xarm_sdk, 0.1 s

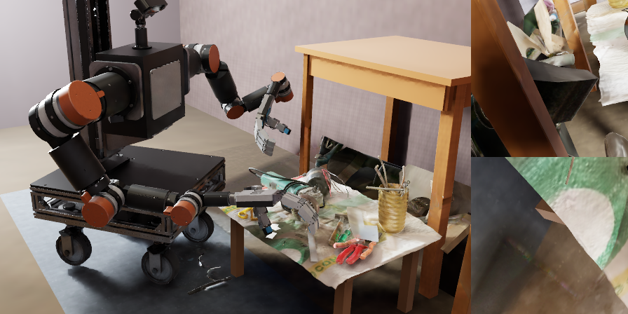R 586 -236 43, 25 -14 -96, -85 45 -28, 135, tips -102 -37 149, -160 -196 130, -129 -211 129, -102 -232 126. L 399 485 125, 94 3 -33, 2 -100 -2, 145, tips -104 35 147, -157 205 127, -127 222 126, -95 235 127. Camera 991 -1738 854, -32 88 -34, 94 34 0
right.set_servo_cartesian([586.0, -235.9, 42.5, -163.5, -0.4, -117.8])
right.set_gripper_position(805)
right.move_thumb(-102.2, -37.2, 148.7)
right.move_index(-160.1, -195.6, 130.4)
right.move_middle(-129.4, -211.5, 129.2)
right.move_ring(-102.2, -232.3, 125.9)
left.set_servo_cartesian([399.0, 484.5, 125.0, -176.5, -70.7, -2.2])
left.set_gripper_position(848)
left.move_thumb(-104.4, 35.5, 147.2)
left.move_index(-157.0, 204.7, 126.9)
left.move_middle(-127.0, 221.8, 126.1)
left.move_ring(-94.7, 234.6, 126.6)

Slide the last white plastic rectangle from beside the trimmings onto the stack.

right.set_servo_cartesian([592.1, -223.9, 35.5, -164.1, 0.6, -119.3])
right.move_thumb(-102.6, -37.5, 148.7)
right.move_index(-160.4, -196.0, 130.1)
right.move_middle(-129.1, -211.1, 129.5)
right.move_ring(-101.9, -231.8, 126.2)
left.set_gripper_position(847)
left.move_thumb(-104.5, 35.5, 147.2)
left.move_middle(-126.9, 221.6, 126.2)
left.move_ring(-94.6, 234.5, 126.7)
